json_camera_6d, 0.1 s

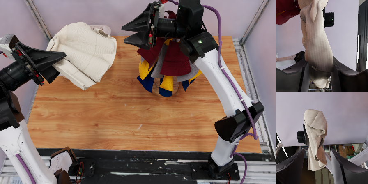R -33 -179 642, -99 -11 11, 3 51 86, 48. L -199 -88 552, 73 -60 31, -2 -48 -88, 31. Camera 962, -2 -50 -87
{"right": {"position": [-0.033, -0.179, 0.642], "rotation": [0.152, -0.851, 0.502, 0.033, 0.512, 0.858], "gripper": 0.048}, "left": {"position": [-0.199, -0.088, 0.552], "rotation": [-0.679, -0.639, 0.361, -0.017, -0.479, -0.878], "gripper": 0.031}}

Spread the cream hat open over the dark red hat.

{"right": {"position": [-0.037, -0.179, 0.641], "rotation": [0.127, -0.853, 0.506, 0.035, 0.514, 0.857], "gripper": 0.048}, "left": {"position": [-0.202, -0.089, 0.552], "rotation": [-0.676, -0.627, 0.387, -0.030, -0.502, -0.864], "gripper": 0.021}}
